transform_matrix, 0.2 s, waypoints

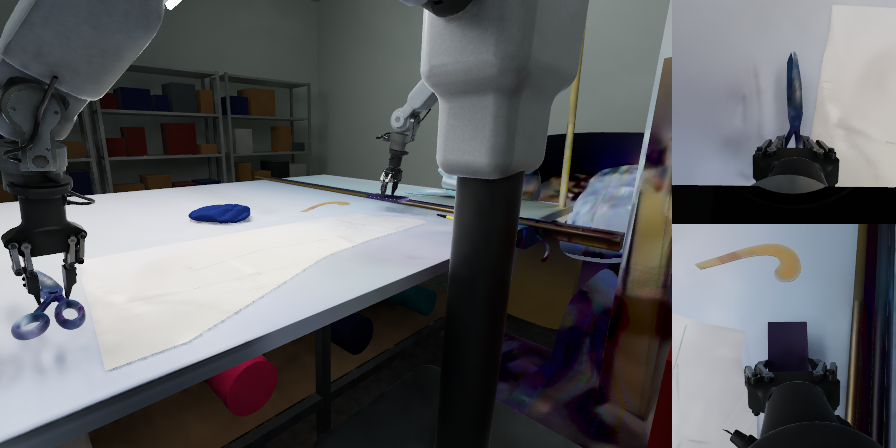R 582 -373 65, 20 3 -98, 18 -98 1, 80. L 305 728 59, 20 7 -98, 15 -99 -4, 34. Camera -350 724 297, 73 -64 -24, -66 -75 0
right matrix: 0.962 0.180 0.203 0.582 0.177 -0.984 0.031 -0.373 0.206 0.006 -0.979 0.065; gripper: 0.080
left matrix: 0.970 0.148 0.195 0.305 0.137 -0.988 0.068 0.728 0.203 -0.040 -0.978 0.059; gripper: 0.034

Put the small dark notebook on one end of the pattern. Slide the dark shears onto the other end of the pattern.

right matrix: 0.964 0.179 0.198 0.554 0.174 -0.984 0.041 -0.306 0.202 -0.005 -0.979 0.069; gripper: 0.039
left matrix: 0.968 0.132 0.214 0.323 0.119 -0.990 0.072 0.691 0.221 -0.044 -0.974 0.069; gripper: 0.000
